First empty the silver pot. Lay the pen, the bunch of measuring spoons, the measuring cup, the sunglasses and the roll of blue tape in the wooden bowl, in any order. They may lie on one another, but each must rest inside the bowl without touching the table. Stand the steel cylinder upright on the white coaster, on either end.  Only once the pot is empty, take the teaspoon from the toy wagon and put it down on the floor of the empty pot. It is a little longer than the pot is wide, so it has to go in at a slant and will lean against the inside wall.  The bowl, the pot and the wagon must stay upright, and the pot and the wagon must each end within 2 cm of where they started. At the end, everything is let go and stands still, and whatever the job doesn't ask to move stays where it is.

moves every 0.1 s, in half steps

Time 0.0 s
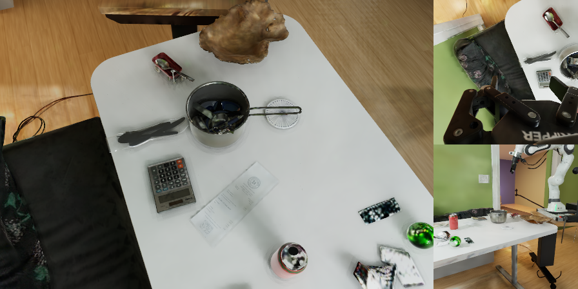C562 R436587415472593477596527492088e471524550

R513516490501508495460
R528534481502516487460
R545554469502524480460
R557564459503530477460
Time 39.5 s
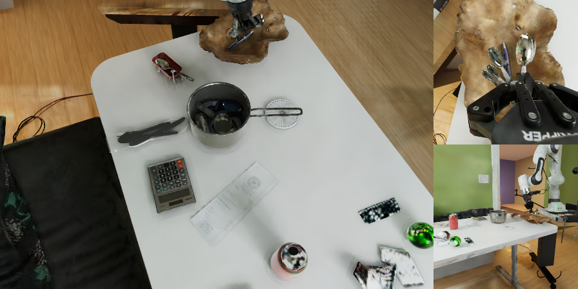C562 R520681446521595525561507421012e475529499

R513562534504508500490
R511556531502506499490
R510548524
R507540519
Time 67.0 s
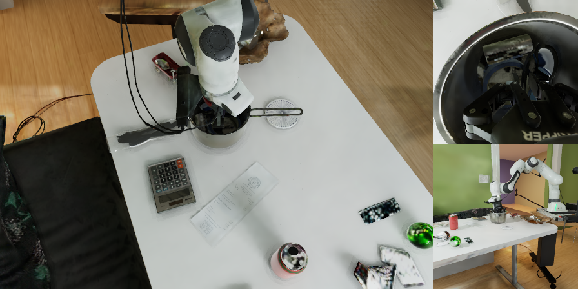C562 R499697375501599516501484599023e460567458

R498502504498500501476
R498500504498502501479
R498498504500504500490
R497496502500502500495
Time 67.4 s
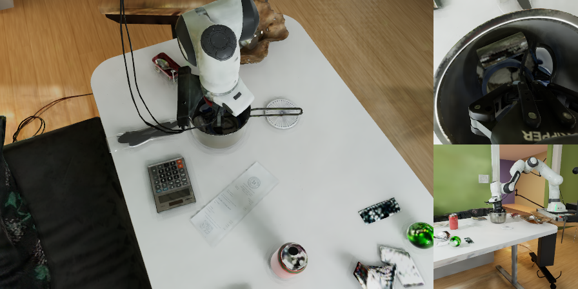C562 R499697375500599516501484599005e460567458

R498496504500502500495
R498496504500502500495
R498496504
R498496504
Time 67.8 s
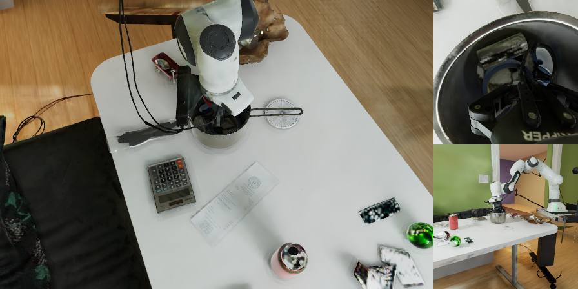C562 R498697375501599515502485599005e459567458

R499496503
R502496503
R501486509
R498474517
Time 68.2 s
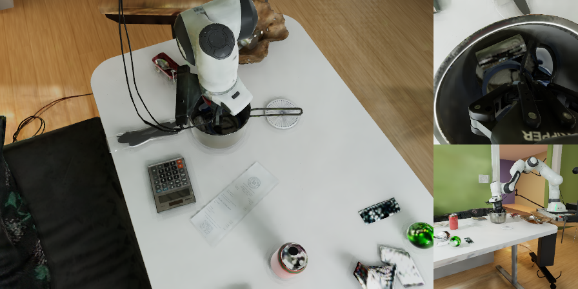C562 R498697376501599515502485599005e459566459

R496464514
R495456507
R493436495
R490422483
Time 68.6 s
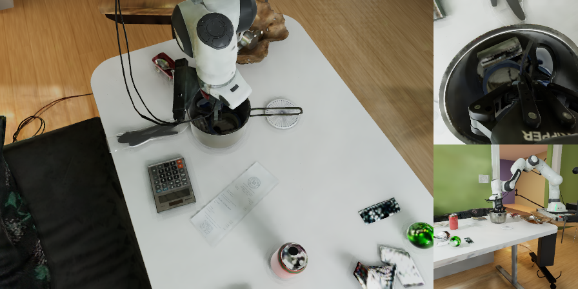C562 R497691376500599514503486599005e458563461

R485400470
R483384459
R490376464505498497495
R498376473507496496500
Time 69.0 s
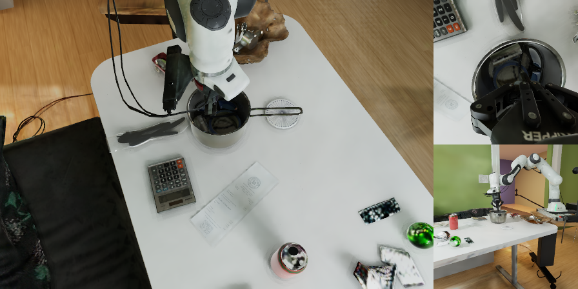C562 R493676371498599513505487599001e458558464

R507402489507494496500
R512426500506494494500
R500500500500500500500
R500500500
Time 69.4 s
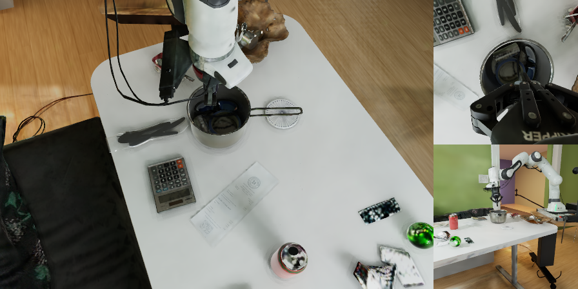C562 R493667370497599512505488599001e459554467

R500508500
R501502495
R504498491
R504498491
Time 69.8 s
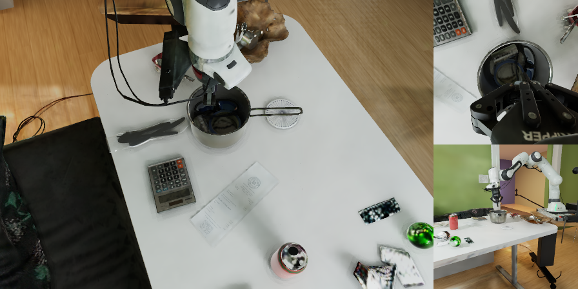C562 R492667370497599513505487599001e459554467

R514522496501496497522
R525546499504494495522
R536574502508490493518
R543594503509486492509
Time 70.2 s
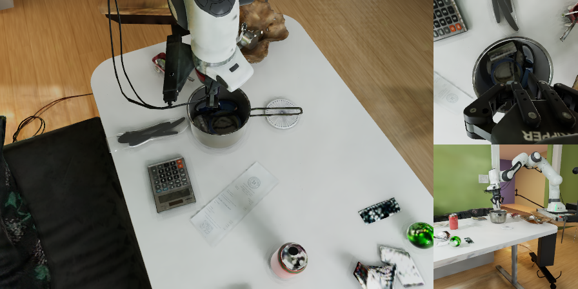C562 R494670372497599515504485599023e459555466

R539586496508486493500
R534588491506486494500
R530580487506488494500
R522564482504490495500
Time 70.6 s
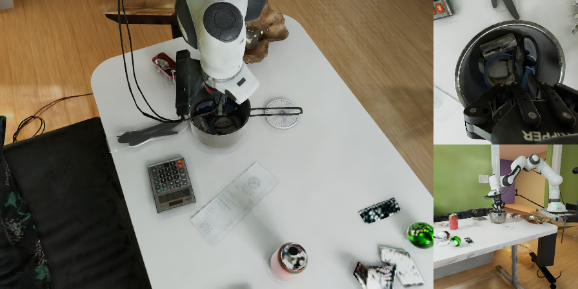C562 R499682375498598519500481598023e460561462

R515560482501490495500
R510554482500492496500
R507552484500492496500
R507540484499494498500
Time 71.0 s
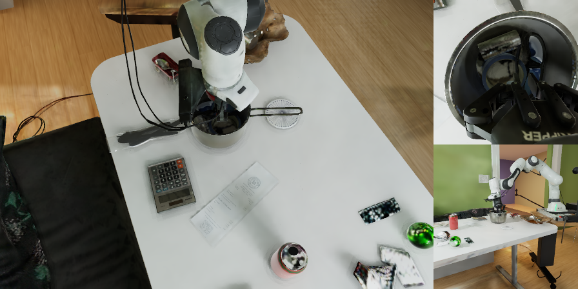C562 R500690376499598520499480598023e460565459

R507538484499494498500
R507534484499494498500
R507532484499494498500
R505530485499494498500
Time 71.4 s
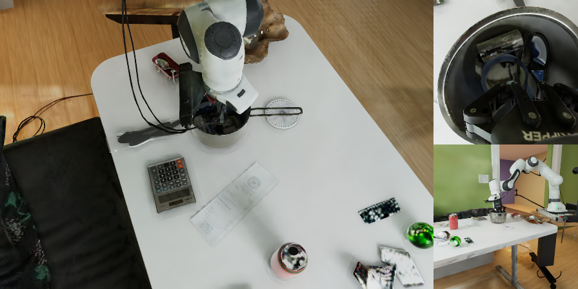C562 R500693376500598520498480598023e460567459

R505530485499494498500
R506532487499494498500
R506532487
R506528487
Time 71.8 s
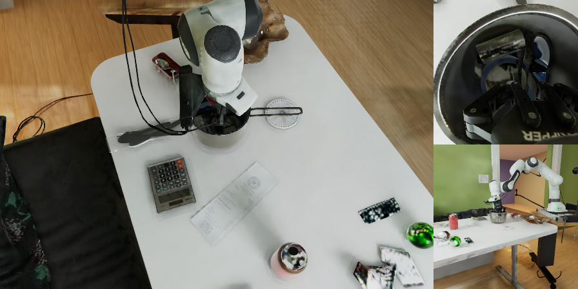C562 R500695376500598520498480598023e460568458

R506524487
R506518487
R505516485
R505514485
R505514485
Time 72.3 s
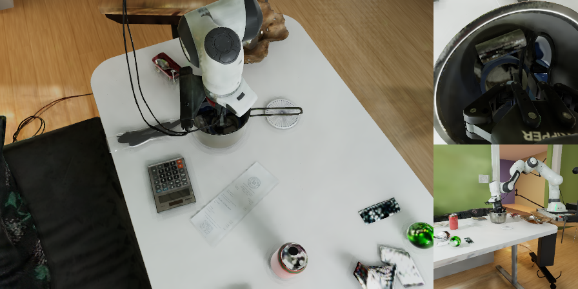C562 R500696376500598520498480598023e460569458

R505514485499496498478
R505510488499496498478
R502506492502498499482
R501502495502500499492
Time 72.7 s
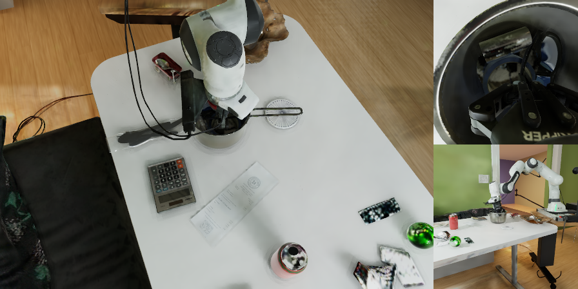C562 R501698375500598519496481598005e461570457

hold
hold
hold
hold
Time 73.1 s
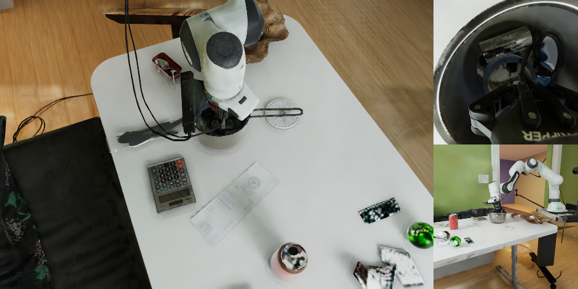C562 R501698374500598519496481598005e461571457

hold
R498500504
R498500504
R498500504
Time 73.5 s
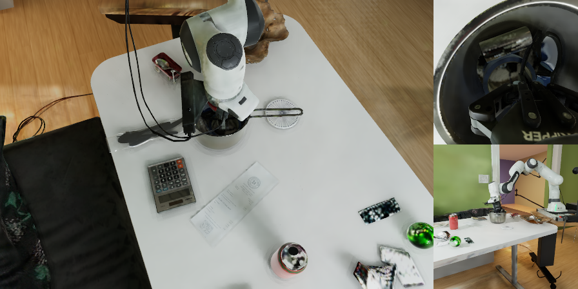C562 R501698374500598520496480598005e461571457

R498500504
hold
R498500504
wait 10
R500490507
R500480512
R500470512
R500458512
R504438502
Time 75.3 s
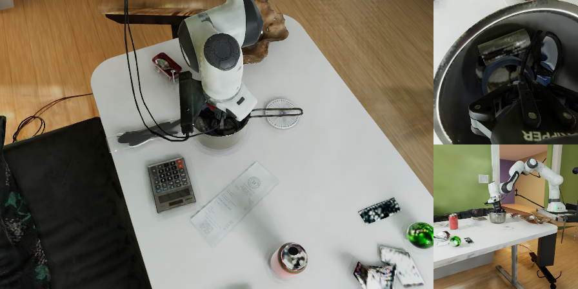C562 R500697375500598520496480598005e461570457

R508418493
R514398487
R515386482
R518380483
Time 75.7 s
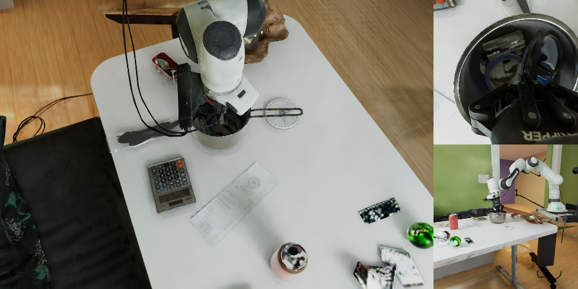C562 R500687372500598521496479598005e461566459

R516380484
R517382493
R516382500
R516400504
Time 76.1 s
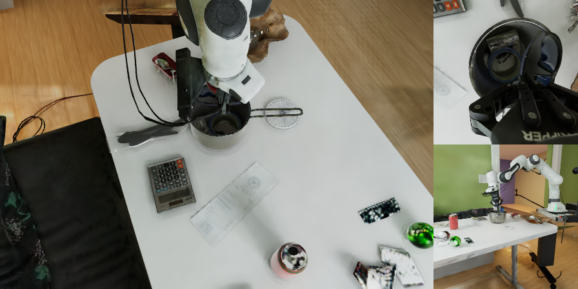C562 R500673371500598520496480598005e462561461

R513418506
R513444506
R511464507
R510476506
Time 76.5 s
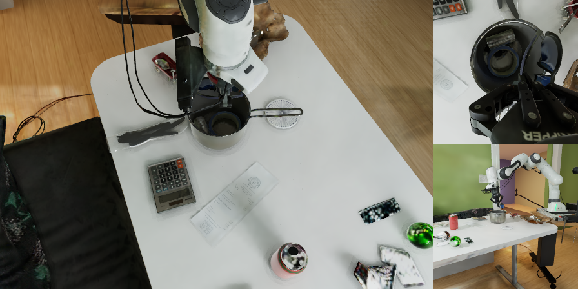C562 R501667371499598520496480598005e462559463

R510478506
R510478506
R512478505
R510480506
R505484504
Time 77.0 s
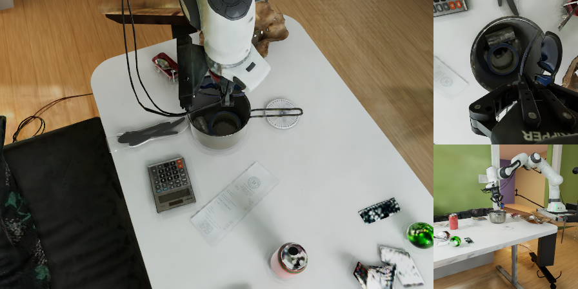C562 R502665371500598520495480598005e462558463

R500490504
R499496505
R499502505
R499504503
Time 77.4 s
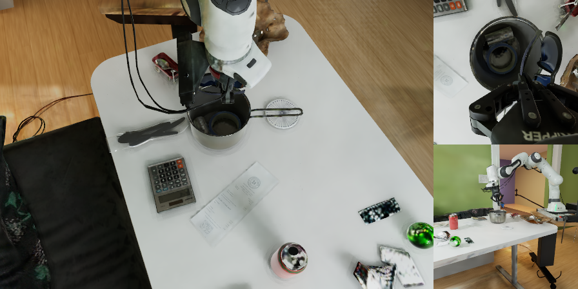C562 R502664371500598520495480598005e462557464

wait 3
R502500496
R502500496
R502500496
R502500496
R502500496
R502500496
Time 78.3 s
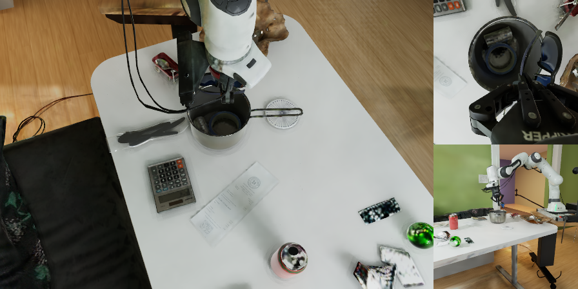C562 R502664372500598520496480598005e462557464

R501500497
R500500496
R500500496
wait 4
R507498524498506501496
R515496549498514501496
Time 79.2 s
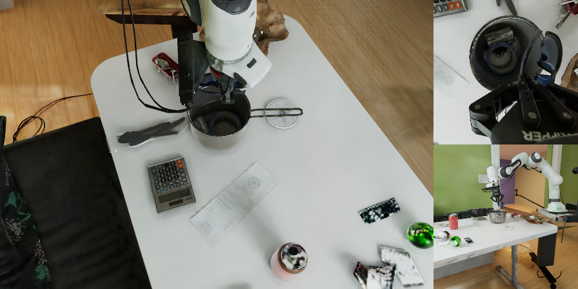C562 R503664372500598519498481598005e462556465

R522492577500522500496
R524488600500526500496
R522484608501528502496
R518484614499528503496
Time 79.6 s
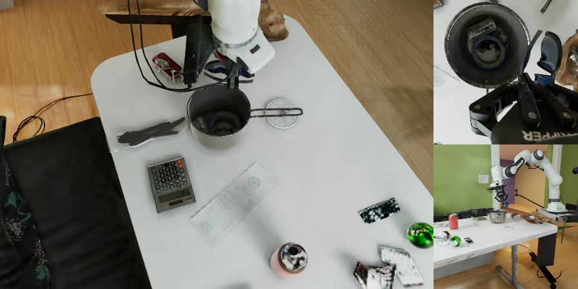C562 R508663382504598520510480597005e462549471

R518486617499528503496
R518488617499528503496
R508490588499520503496
R508494585498520504496
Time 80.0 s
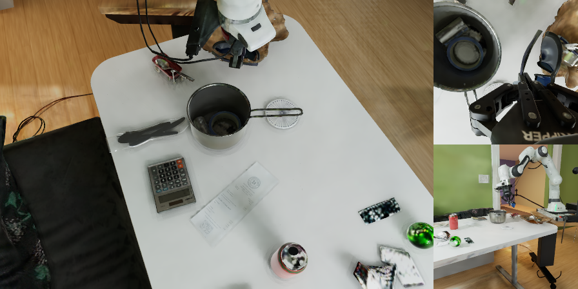C562 R512662396506598520523479595005e463540480

R513498585498524504496
R519500596499528503496
R514498575499520503496
R512498576497520502496
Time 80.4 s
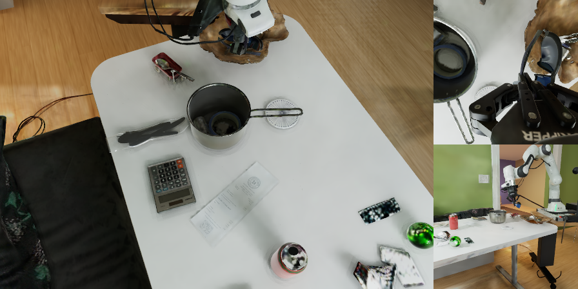C562 R515663408508598519534479592005e466535487

R516500579497522502496
R520506590497526502496
R514502571497518502496
R515502573498518504496
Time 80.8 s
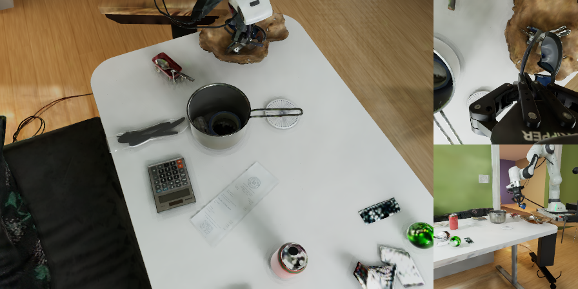C562 R518665419511598519545479587005e469531494

R517502576497522502496
R522506585497526502496
R515502565495518503496
R514502568496518505496
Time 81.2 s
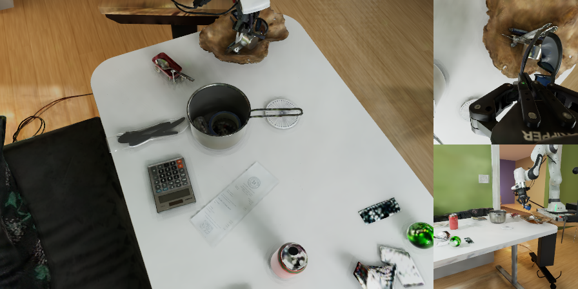C562 R521668429513598518554478581005e472528500

R519502572496520505496
R527506582495524503496
R521502564495518503496
R523502567493518504496
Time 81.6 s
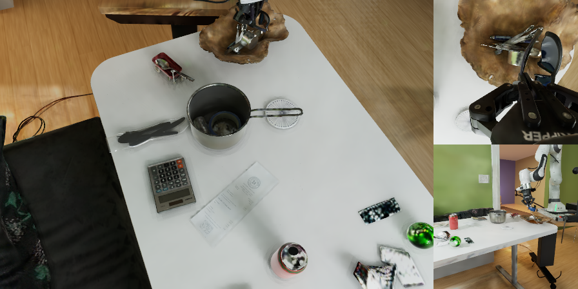C562 R524670441515598516564478574005e476526507

R525500571495520503496
R531504581495524503496
R525500562496516505496
R523512559494514506496
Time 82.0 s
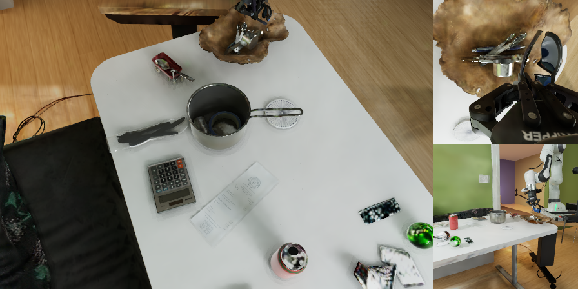C562 R526673451516598515572478566005e480524514

R524526558495514503496
R529534557497512502496
R528548548498508501496
R530552536
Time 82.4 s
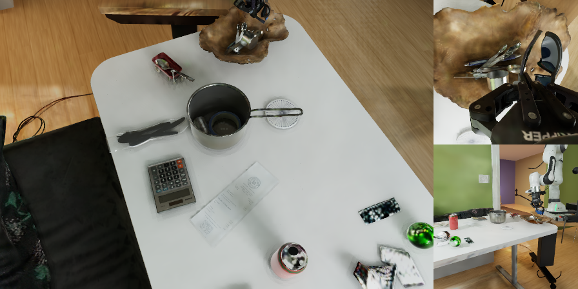C562 R527678458514598511578483561005e481524515

R531554526
R533550517501496495496
R535544512503496494496
R533538509503496494496
